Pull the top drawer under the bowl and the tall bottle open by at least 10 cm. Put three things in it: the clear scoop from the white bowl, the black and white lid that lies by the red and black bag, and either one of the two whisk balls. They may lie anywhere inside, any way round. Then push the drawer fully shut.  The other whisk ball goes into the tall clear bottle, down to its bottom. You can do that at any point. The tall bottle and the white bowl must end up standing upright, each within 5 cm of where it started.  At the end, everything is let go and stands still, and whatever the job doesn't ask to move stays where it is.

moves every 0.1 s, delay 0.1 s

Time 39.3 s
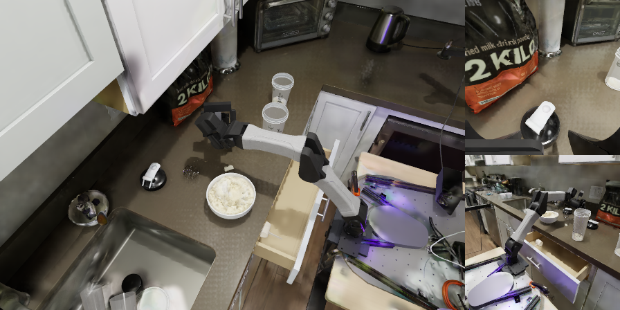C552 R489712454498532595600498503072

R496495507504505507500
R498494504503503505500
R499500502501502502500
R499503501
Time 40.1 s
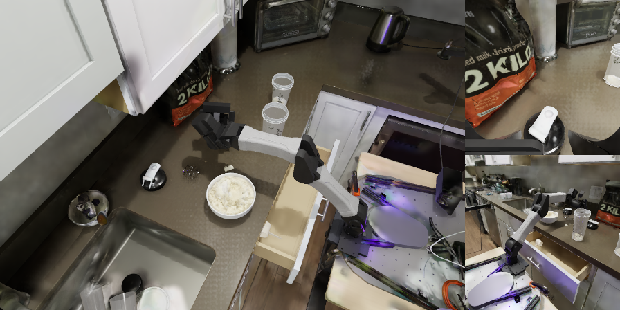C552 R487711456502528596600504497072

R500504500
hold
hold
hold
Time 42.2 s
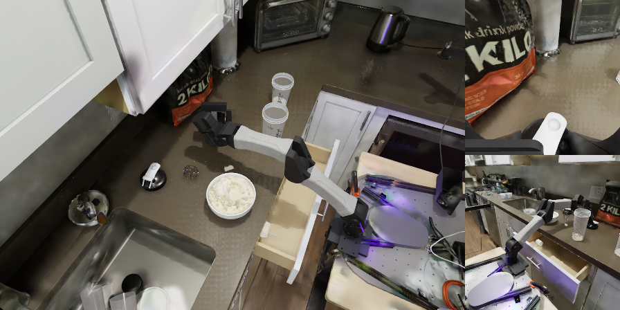C552 R486721467502529596600499498072

R501500501500500501460
R501501501500501500460
R502502500499501499460
R502501500500501499460
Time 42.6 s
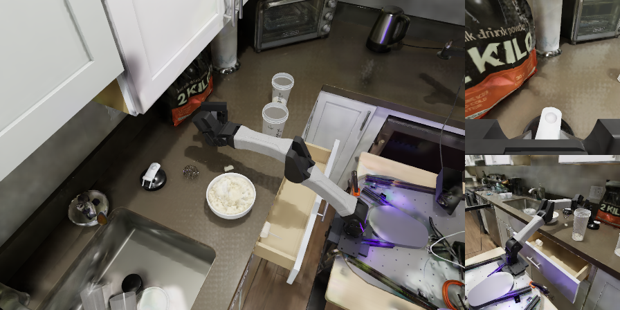C552 R485721467502529596600500498041

R501501501500501500460
R502502501
R502502501
R501501500
R501501500
hold
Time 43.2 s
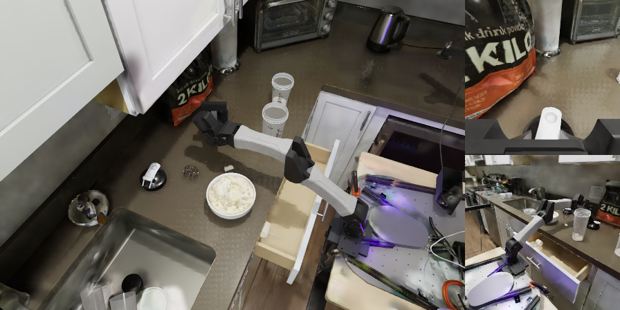C552 R486721467502529596600500498041

hold
R502486499502500503490
R504470498503500505490
R507450497504500508490
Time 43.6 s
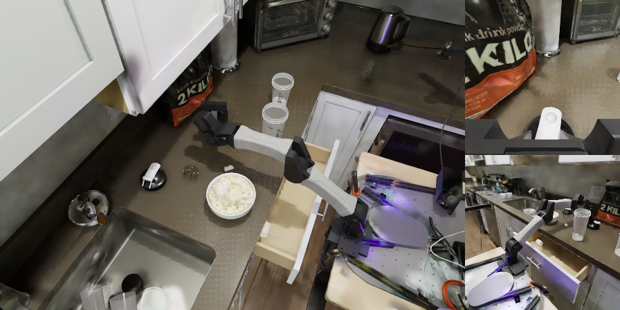C552 R485721468502529596600501497041

R509429495505499511490
R513414487504495512490
R516406480503490512490
R515421467497479506490
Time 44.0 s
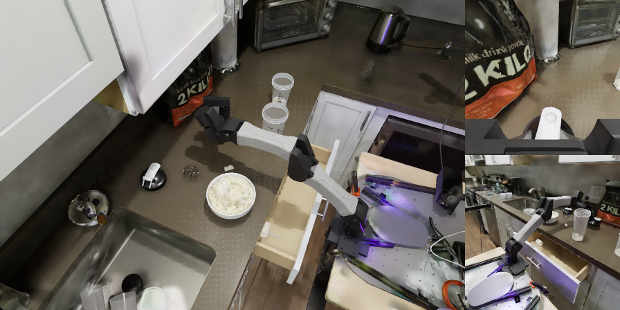C552 R487711466500527596600506499040

R512443456493470499490
R508470449488462491490
R503488444485457487490
R501498441483453484490
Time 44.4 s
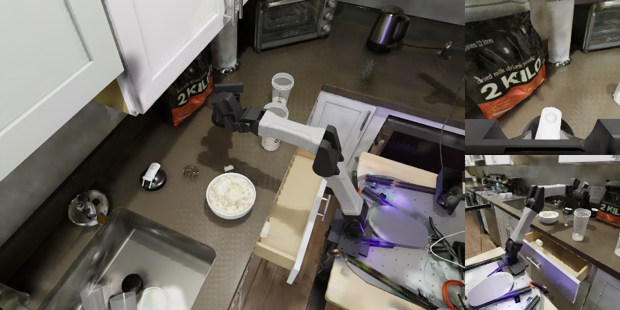C552 R493696455477536591597505522040

R501498440483452484490
R509491437484452485490
R517484435484452487490
R535478430486456491490
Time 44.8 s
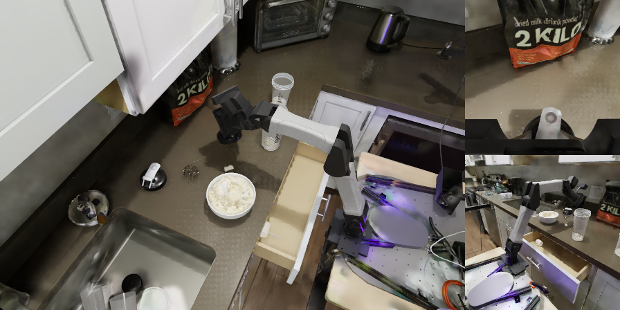C552 R497702438456563563579493561040

R550473428488460495490
R561472437494471501490
R563476449499481506490
R563481462503491509490
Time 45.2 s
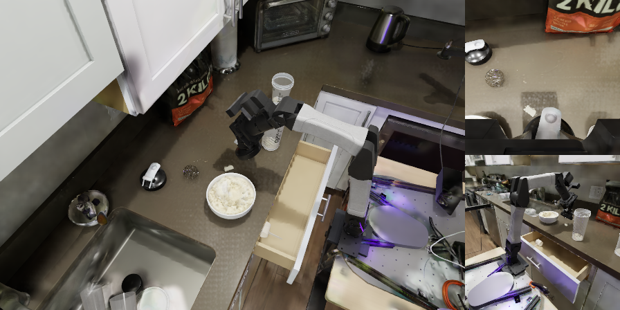C552 R513698419446575537554497584040

R564484469505497510490
R565486472506500511490
R567486473507501512490
R567495472507501511490
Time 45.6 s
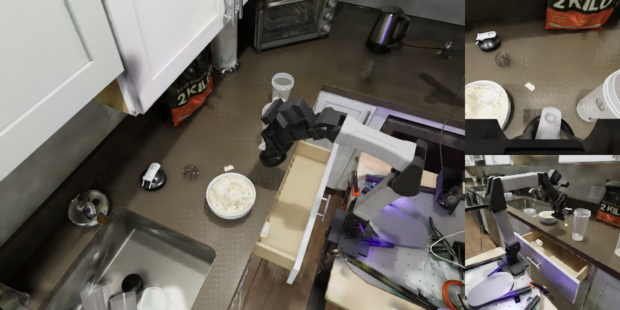C552 R535695409439569540554499584040

R566505472506501510490
R555529473504499506490
R544547474502497502490
R525564476499494498490
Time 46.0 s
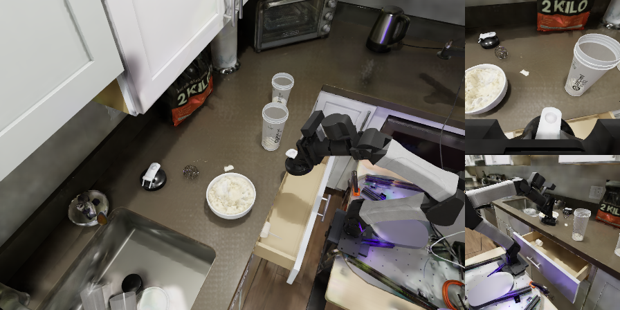C552 R556698401435560546557499582040

R512570479498493497490
R502571480498491497490
R499571479497490496490
R497569478497490496490
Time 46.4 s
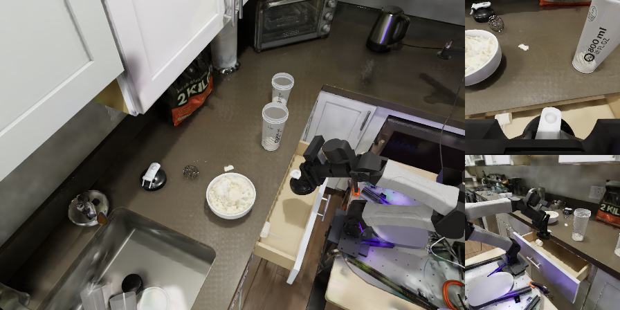C552 R561721396436564542554499584040

R497570478497490496490
R496564482497491496490
R495559487497493495490
R492550493498495496490
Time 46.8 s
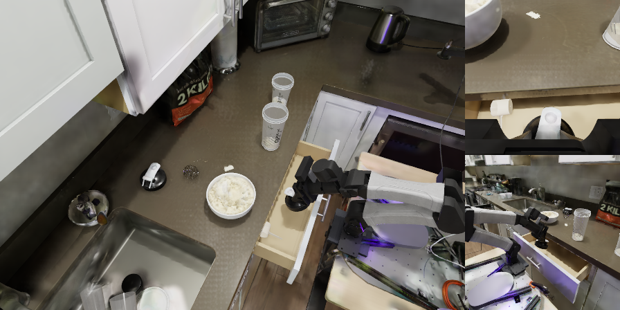C552 R558742392435567536547499588040

R493547495498496497490
R493539497498497498490
R493534497499497499490
R492521498500497502514
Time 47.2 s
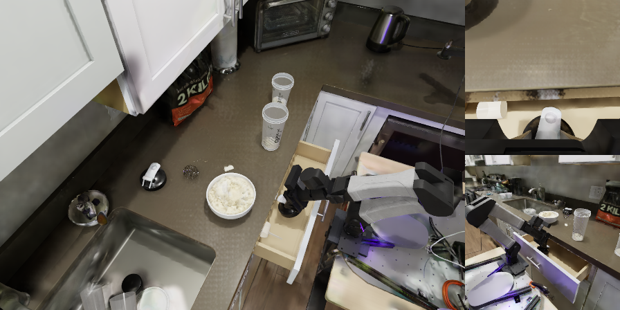C552 R553756393436569534545498589040

R492511498501498504500
R496504497501498504500
R501504494500497502492
R504506492499497500488
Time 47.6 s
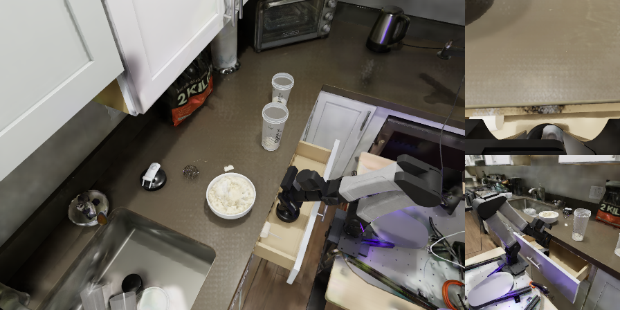C552 R549758395434566535546499589050

R504505492
R504505493
R504504493
R503503493
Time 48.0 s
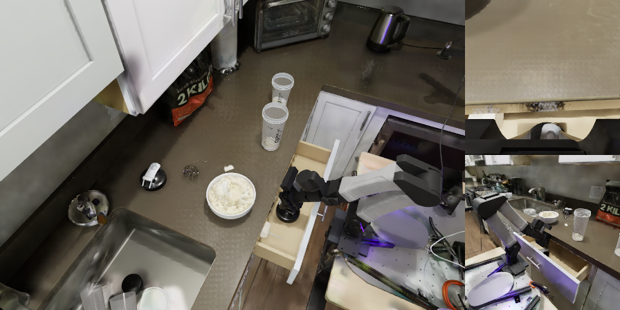C552 R550759395434567535545499589043

R500500495
R498497498
R498497499
hold
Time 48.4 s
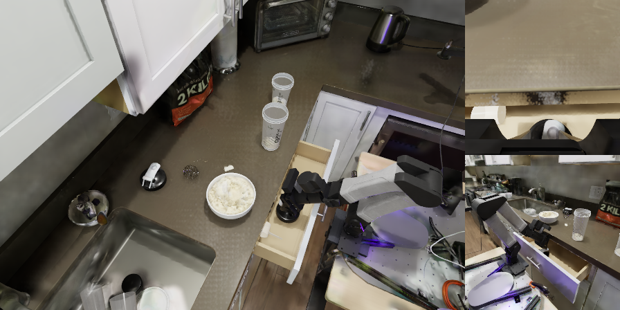C552 R551760393433567533544500590043

hold
hold
hold
R501500500500500500514
R501500501500500500514
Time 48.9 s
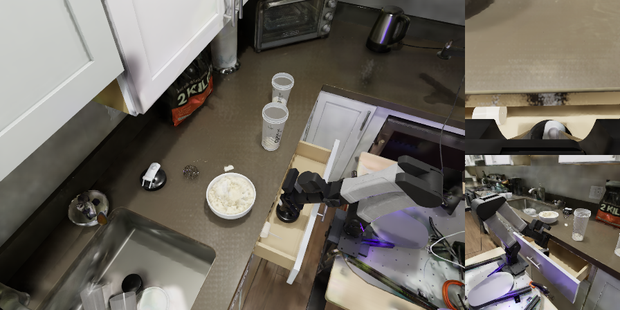C552 R550759393433566533544500590046

R501501500500500500508
hold
hold
hold
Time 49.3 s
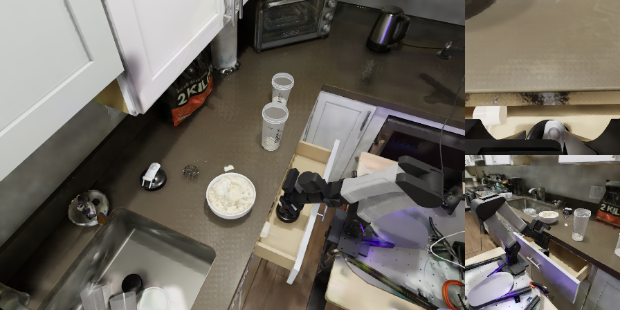C552 R550759393433566533543500590058

hold
R498487502502501503500
R497474502503501507500
R501461500504501508500
R504454499504501508500
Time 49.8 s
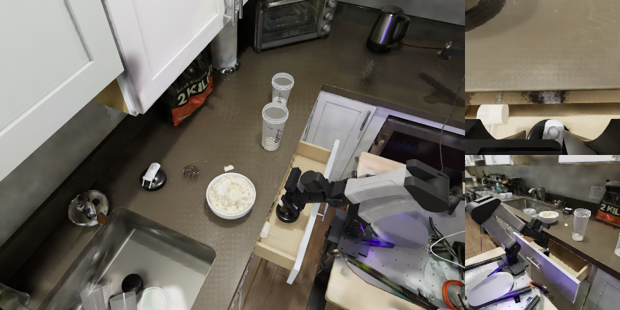C552 R552756392431564533543500590058

R506447497503501505500
R503438497502500505500
R497426498501500503500
R494420498501500502500
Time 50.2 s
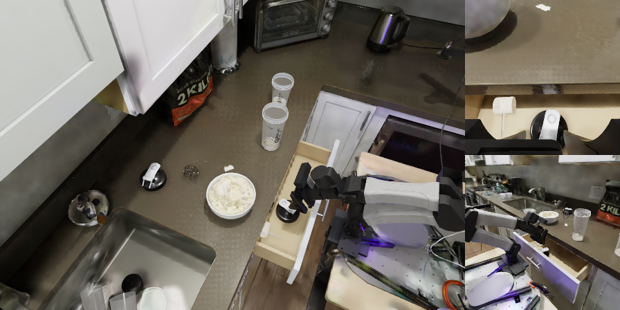C552 R557743389432565532543500590058

R489415499501500501508
R488416499500501500508
R480424503500501499511
R473430505499501498505
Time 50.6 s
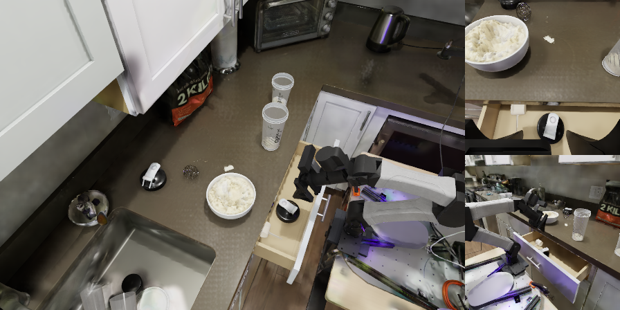C552 R556718387432567529539500592067

R459445508499500498506
R447456511500500499500
R437475514501499501500
R431487517501499502500
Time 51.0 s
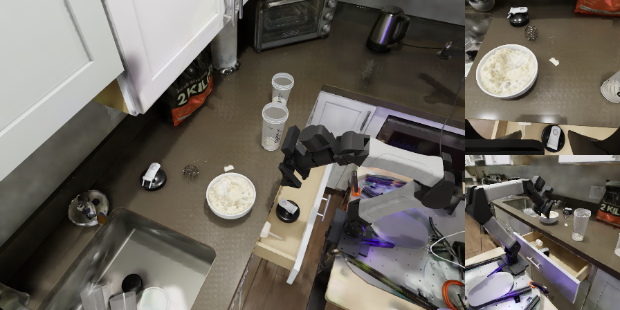C552 R541702390434571526536500593072

R425496520502499504500
R422498520502499505500
R421499519502498506500
R420499519503498506500
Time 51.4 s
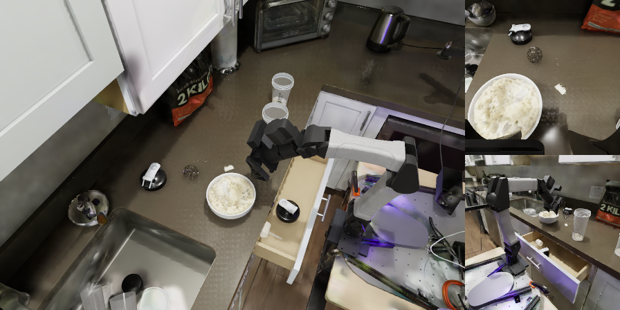C552 R516703396432568526535500594072

R419499520503497506500
R418500519503497506500
R420499519503496507500
R422498517503496507500
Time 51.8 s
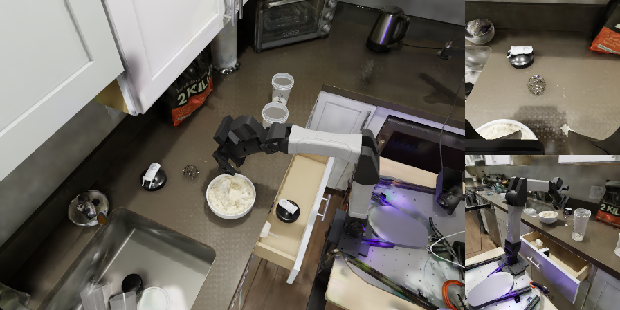C552 R490706404427564526533499594072

R443505511501496504500
R462512505500497500500
R481515500499498498500
R489514499499499498500
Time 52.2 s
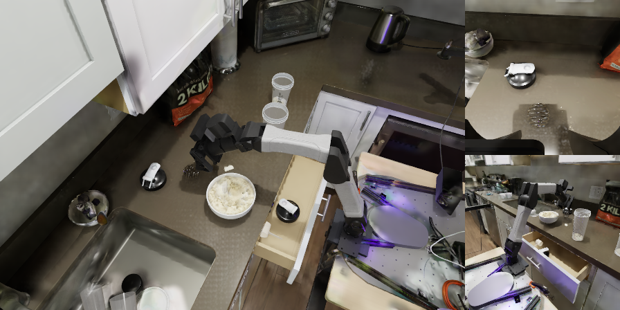C552 R473709409425561525531499595072

R493508498
R494504498
R494504498
R494504498
R494504498
R494504498
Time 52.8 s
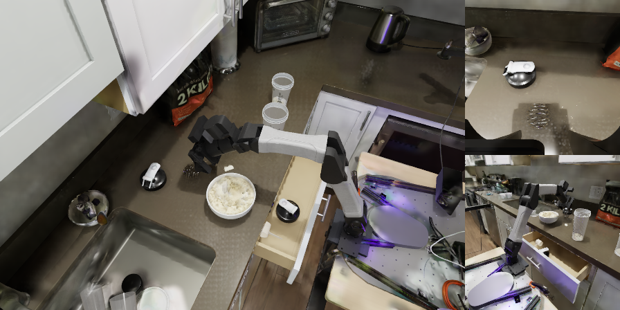C552 R472711409426562524530499595072

R495503498
R496501498
R498498499
R499498500
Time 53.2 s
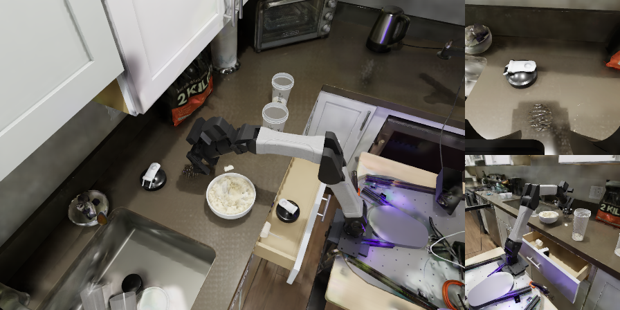C552 R471712408426563523530499595072

hold
hold
hold
R495512501500500498500
R489524502499500497500
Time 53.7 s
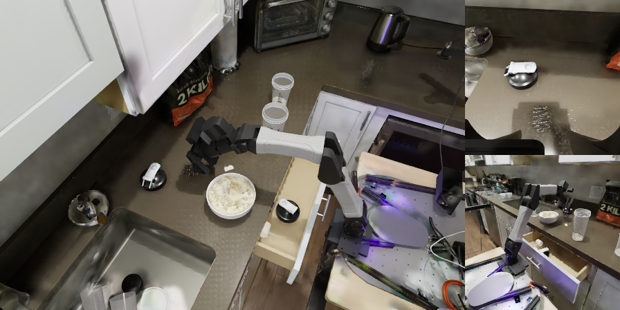C552 R471711408426562523530499596072

R484533502499500496500
R483536502499500496500
R482530502500500497500
R481524502
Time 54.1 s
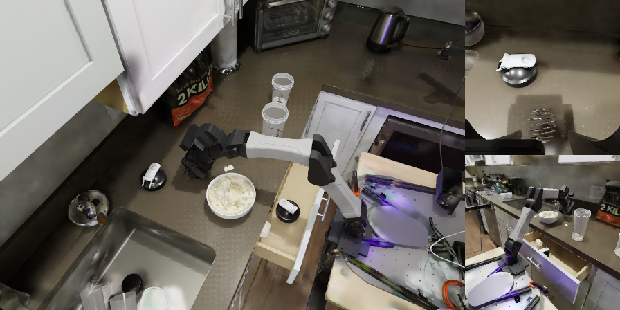C552 R466723409429567522529499596072

R484513503
R487507502
R492500502
R495497502
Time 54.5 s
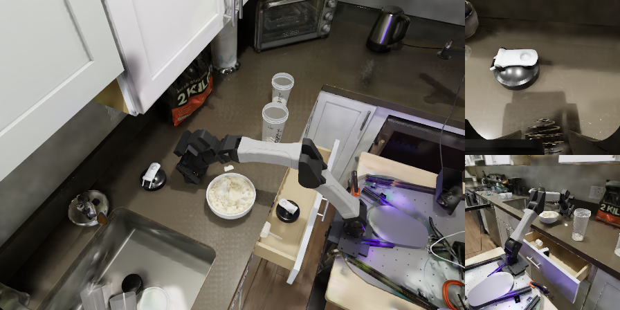C552 R461729409430568521528499596072

R497497502
R498498502
R499500502
R499500502500501500466
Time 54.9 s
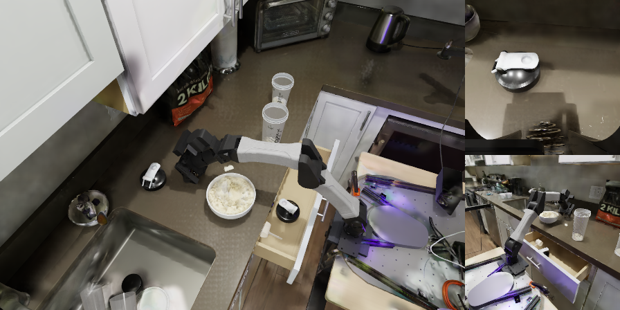C552 R461728409429567521528499596072

R499500502500501500466
R499500501500501500479
R501501501500501500491
R501501501500501500491
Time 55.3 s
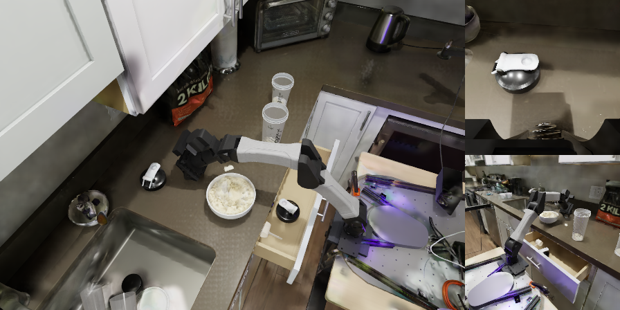C552 R460728409429567521528499596048

R501501501500501499491
hold
hold
hold
hold
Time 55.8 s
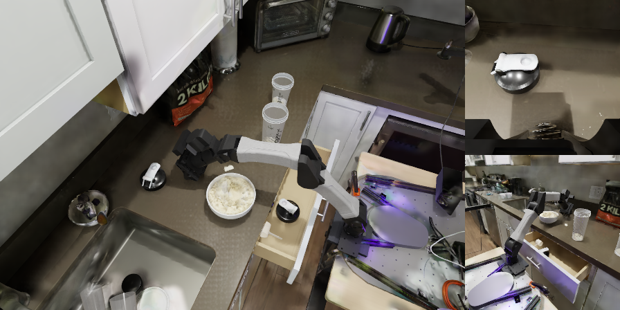C552 R460728409429567522529500596048

R501486500501500503490
R502471500501500506490
R503453499502500509490
R504434499503500513490
R506414498505500517490
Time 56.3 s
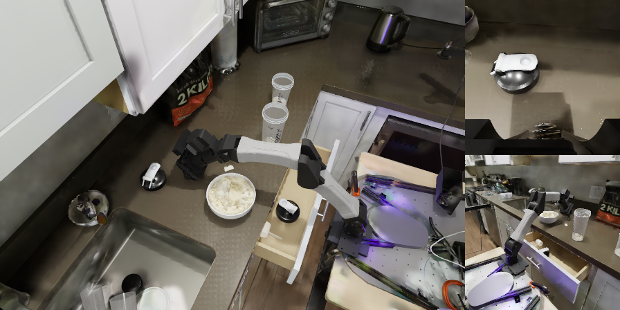C552 R460727409429566522529500596048

R508402498505499519490
R522405496505500517490
R535416495504500515490
R552442497503500509490
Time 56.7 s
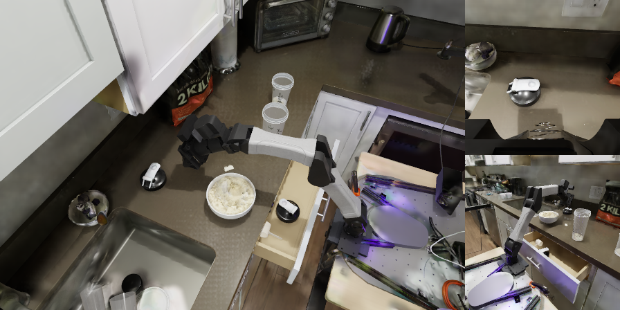C552 R463705408420554525529500596048

R562466500501501504490
R571486502500501500490
R576496506500502499490
R580498506500501499490
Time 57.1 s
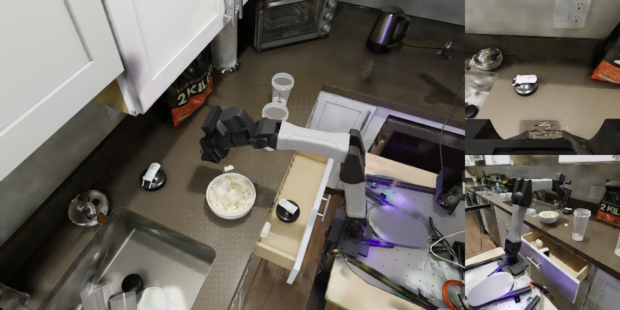C552 R481696407419552527532500595048

R581495504500500499490
R581493502501499500490
R581496500501499499490
R581502499500498498490
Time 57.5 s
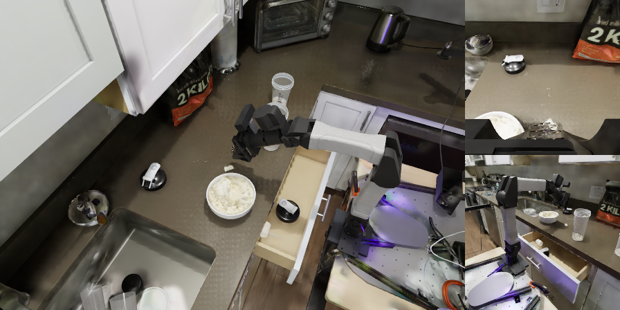C552 R507697410423556531537500593048

R580505499500498497490
R579507499500497497490
R577507497501496497490
R576515496500495496490
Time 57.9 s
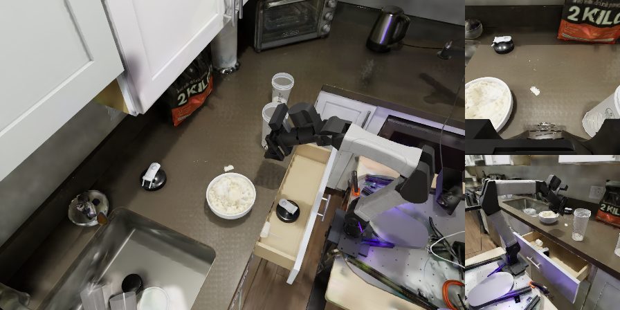C552 R535699412428561533541499591048

R575523494500495495490
R565541494498496495490
R553553493497496497490
R534565491497496498490
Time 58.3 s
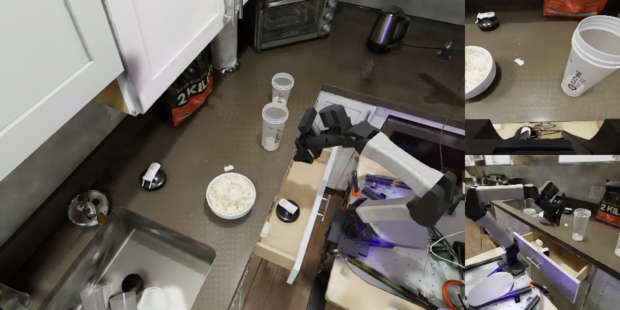C552 R560708413434567534545499589048

R519568491498496500490
R509568490499496501490
R507568490499497501490
R504562492
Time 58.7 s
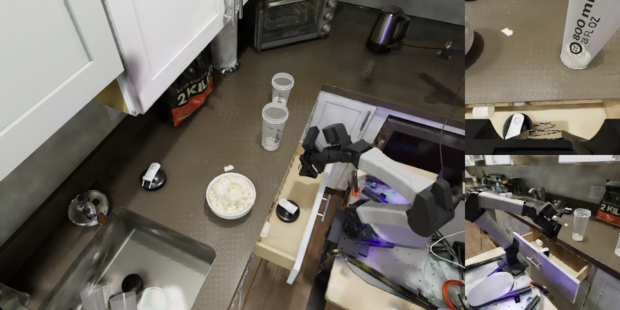C552 R566731412435569532545500589048

R502556494498499501490
R499552495497499500490
R498551494496499498490
R497547493496499498490
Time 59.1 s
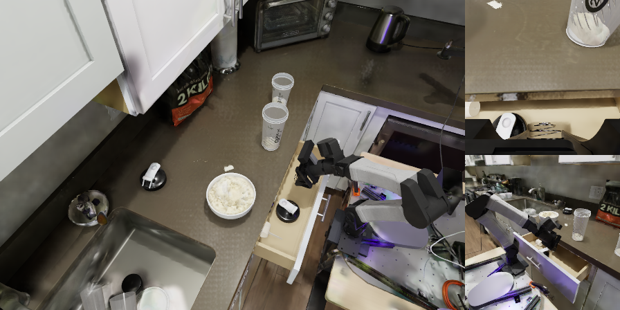C552 R565748414435569532544500590048

R497544492497499498490
R500541491
R502539490497500498490
R504536490497500499490
